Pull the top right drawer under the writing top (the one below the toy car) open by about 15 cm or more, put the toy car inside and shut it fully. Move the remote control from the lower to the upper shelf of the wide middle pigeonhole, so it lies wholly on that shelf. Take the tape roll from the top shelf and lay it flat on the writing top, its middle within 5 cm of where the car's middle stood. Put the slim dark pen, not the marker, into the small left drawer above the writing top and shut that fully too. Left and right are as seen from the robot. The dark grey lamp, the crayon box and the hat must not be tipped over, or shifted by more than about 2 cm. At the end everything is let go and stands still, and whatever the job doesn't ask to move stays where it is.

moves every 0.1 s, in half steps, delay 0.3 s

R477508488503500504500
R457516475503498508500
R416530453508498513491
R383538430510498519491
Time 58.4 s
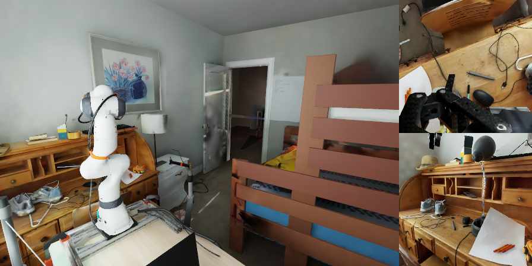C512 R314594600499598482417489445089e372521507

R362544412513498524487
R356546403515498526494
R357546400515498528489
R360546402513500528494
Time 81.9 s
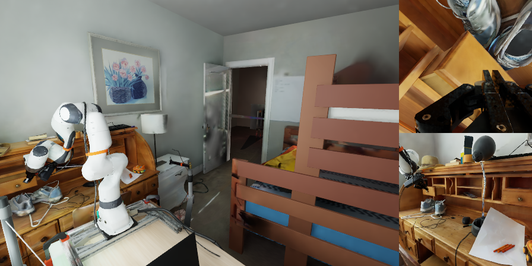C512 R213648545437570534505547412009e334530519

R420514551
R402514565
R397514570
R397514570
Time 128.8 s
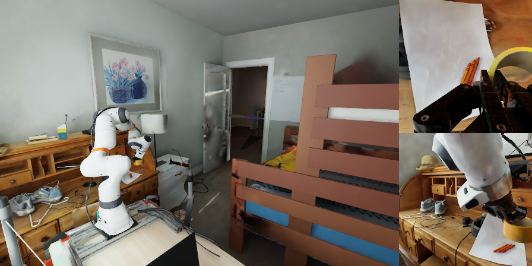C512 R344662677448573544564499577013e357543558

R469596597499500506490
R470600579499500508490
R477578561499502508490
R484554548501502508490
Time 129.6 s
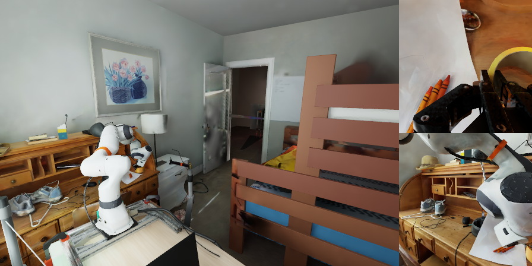C512 R337692701448574543563500578013e353576580

R497504515
R497504515
R498502513
R498502513
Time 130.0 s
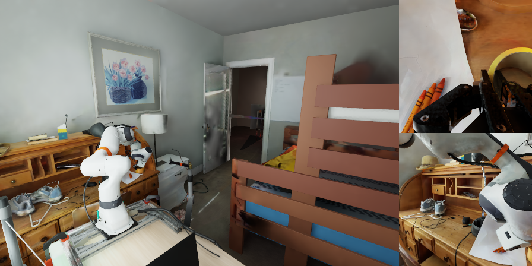C512 R337693703448573544564499577013e353579581

R498504511
R498504509
R499504508
R499504508
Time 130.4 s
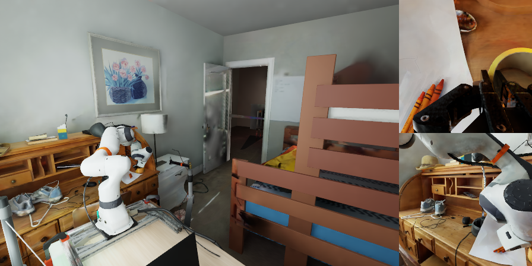C512 R337693703447573544564499577013e353579581

R499504506
R499504504
R499504504
R499504504
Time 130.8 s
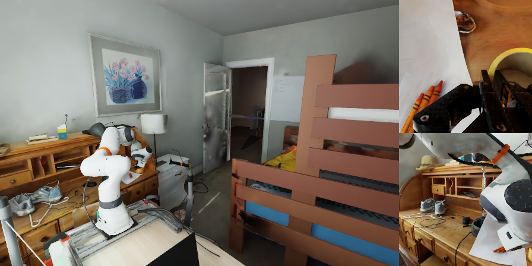C512 R337693704447572544564499577013e354580581

R498504502498500502519
R500504502498500502519
R500504500498500502519
R500498500498500502510
R498490500
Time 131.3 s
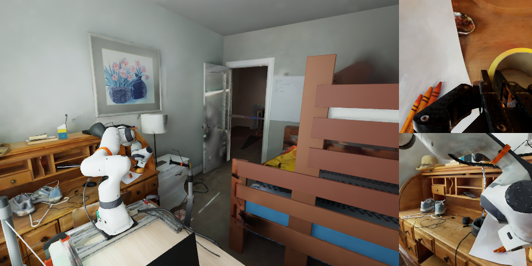C512 R337694704447572544564500577018e354580581

R498490498
R498490498
R497490496
R497492496
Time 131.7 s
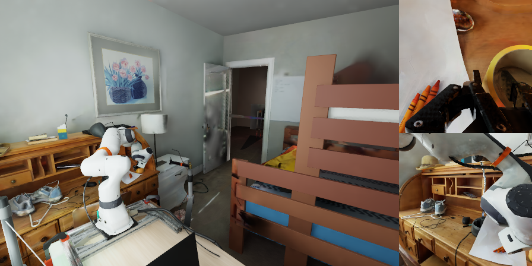C512 R337695705447572544564500577032e354582582

R499492496
R499494496
R501470496
R501446496
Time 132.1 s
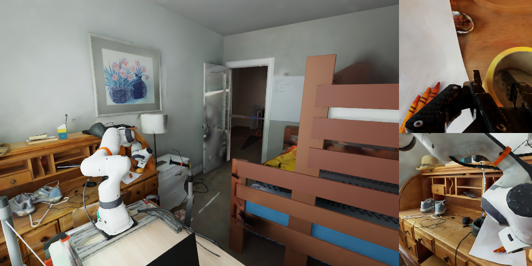C512 R337695705446572544564500577032e354582582

R507418480
R513404459
R528406407
R540414362
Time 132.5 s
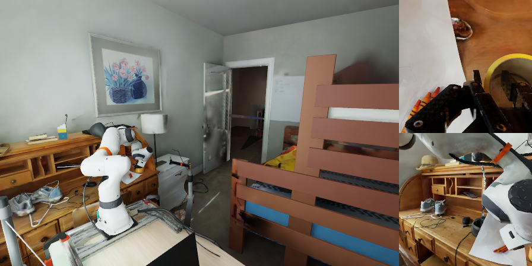C512 R336691706446571545564501577032e355579581

R545422327495498497506
R546424306497496496506
R526426302498496500506
R507426306497496505500
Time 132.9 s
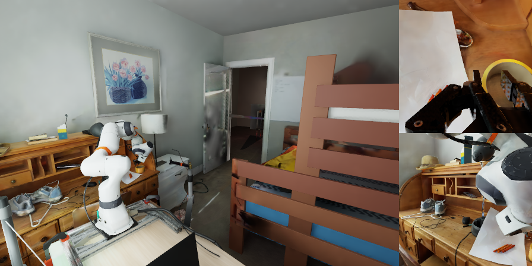C512 R340677699446571545565501576033e356565575

R472434314496496511500
R447438323495494515500
R414448335492494522500
R394454345490492524500
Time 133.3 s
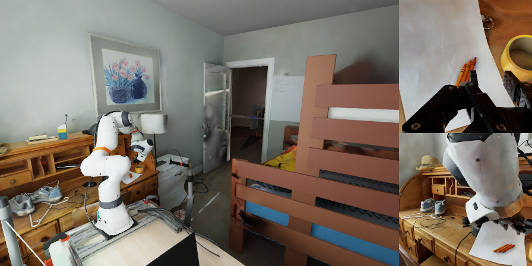C512 R345669679445572543564503577039e359548564

R379458354489494527500
R374460359489494528500
R373462363487496529500
R376462366485496531500
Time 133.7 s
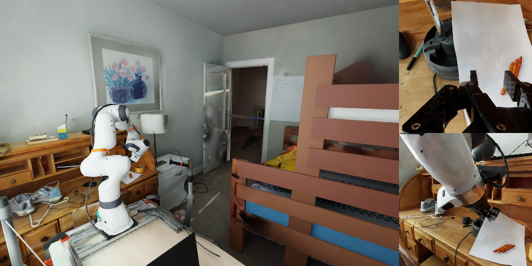C512 R334661656436567537561514578039e360535550

R375464377482500534500
R376468389478504535500
R380478410472510536500
R385486426468512538500
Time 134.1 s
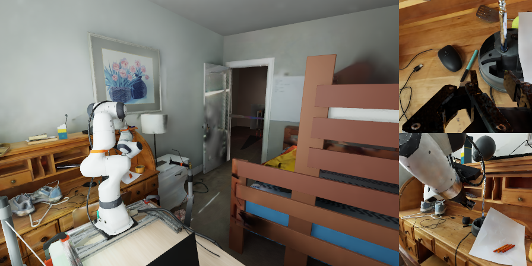C512 R313656637424559529553529580039e360530540

R389496449463516539500
R394506465461520540500
R395520485455524541500
R393532495449526544500
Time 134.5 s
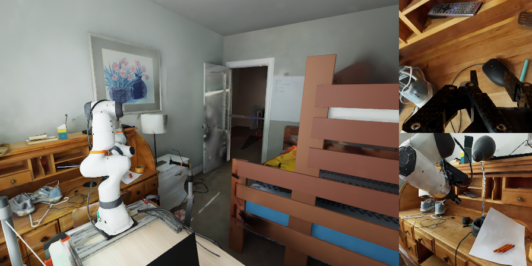C512 R291651621413544522545552573039e357528536

R390540508445526545500
R385546517443528545500
R381550526442530547500
R376552531440530548500
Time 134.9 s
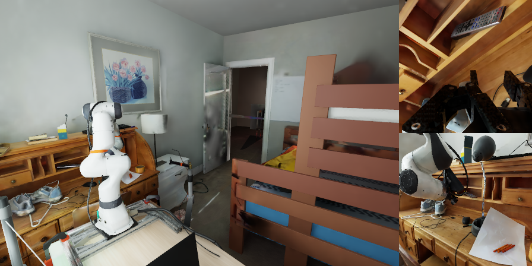C512 R274650616407527524535577554039e353531540

R384554544445528545500
R394552556450524540500
R414548563461520532500
R430544564468518524500
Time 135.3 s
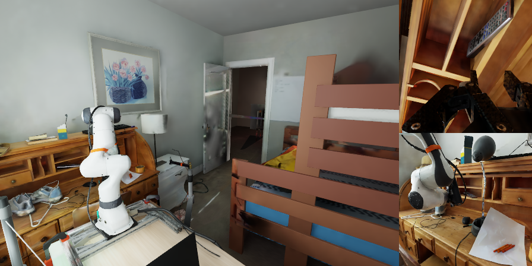C512 R256652617406509532517595524039e345539550

R456538549478514514500
R475534531487508505500
R491528516494506499500
R498524509495504497500
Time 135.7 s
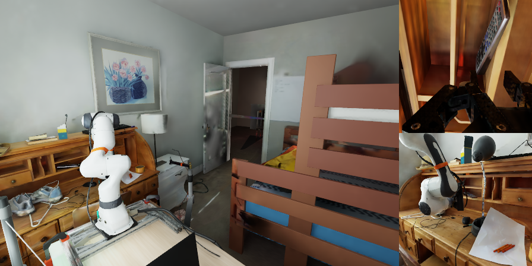C512 R243655625408499539501600504039e339548558

R499524506497504496500
R501524504497504496500
R498524502
R498518500
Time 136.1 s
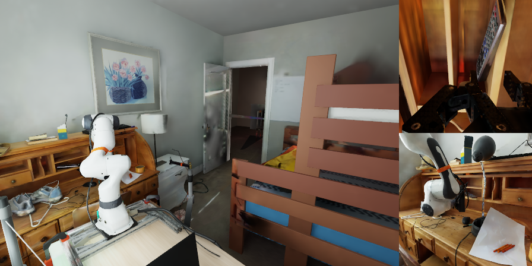C512 R241656627409498540498600501039e338551560

R496512501
R496506501
hold
hold
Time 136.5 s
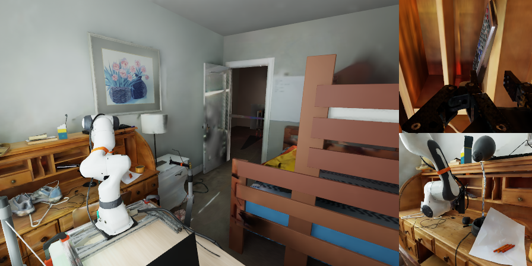C512 R242659627409499542498600499039e338552561

hold
R504500499
hold
hold
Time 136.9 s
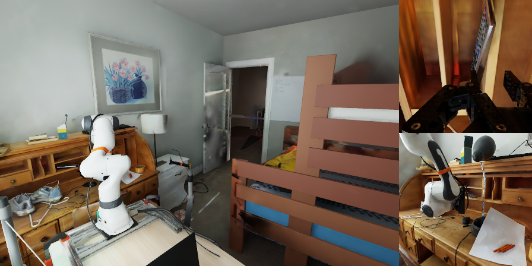C512 R241659628409500542499600499039e337553561

hold
hold
hold
hold
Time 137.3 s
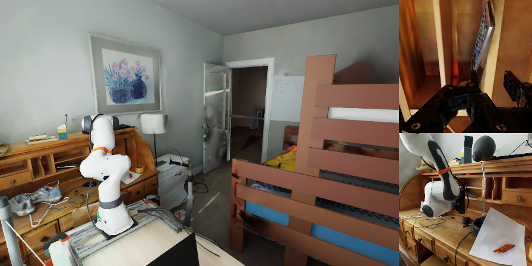C512 R241660628409500542500600500039e337553561

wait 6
R502496500
R498496521
R496496543
R490496565
R484500576
R472508570
R464514558494496501500
R455520543494494501500
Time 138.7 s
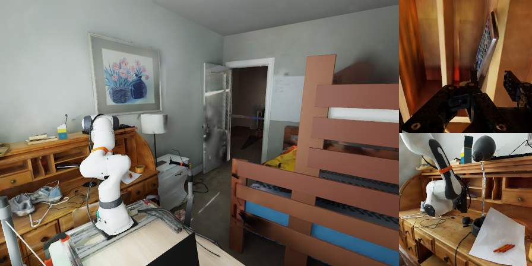C512 R242658633410500543500600502040e337553561

R450520536494492501500
R458520524494492501500
R471518518496494501500
R482518512496494501500
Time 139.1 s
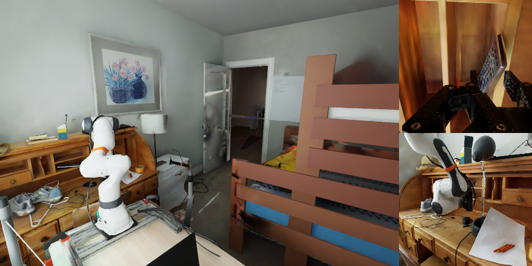C512 R239657640411500545501600502040e336555562

R489518508496494501500
R491516506494494501500
R491516506494494501500
R493514505496496503500
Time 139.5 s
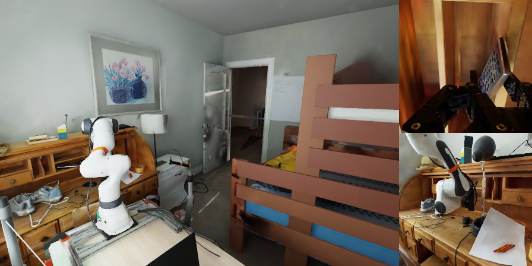C512 R235657643410500544501600502040e335557563

R495510507
R499506504
hold
R502496500
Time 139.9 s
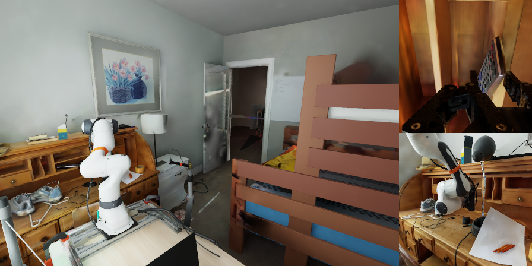C512 R234659643409500542500600500040e334559564

R502492498
R502492498
R499494496
R501494496
